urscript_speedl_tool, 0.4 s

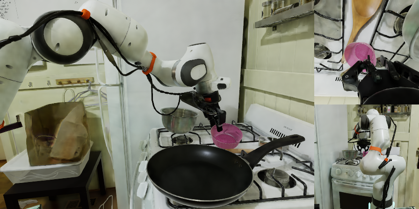R 236 268 754, 26 95 14, -33 -5 94, 40. Camera 336, -1 21 98, 100 4 0

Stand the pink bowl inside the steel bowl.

speedl(in_tool([0.000, 0.001, 0.000, -0.01, 0.01, 0.01]), a=5)
rq_move(254)
